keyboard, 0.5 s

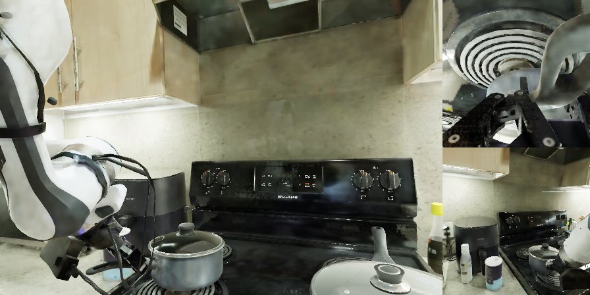R -192 272 594, 43 80 42, -70 0 72, 38. Camera 405, 0 1 100, 100 4 0

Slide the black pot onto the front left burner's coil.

> x38
